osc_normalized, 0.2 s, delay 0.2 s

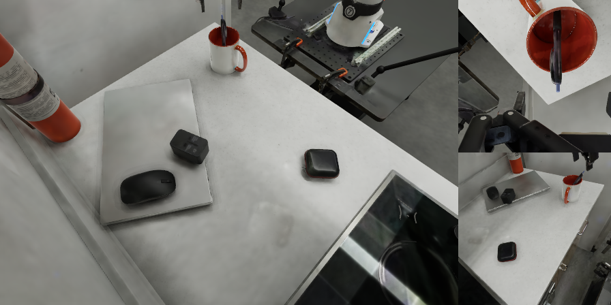R 464 -158 149, -15 -25 -96, 84 -55 1, 83. Camera 861 312 530, -32 -35 -88, -74 67 0

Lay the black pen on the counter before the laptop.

[-0.002, 0.002, 0.004, 0.005, -0.002, 0.005, -1.00]
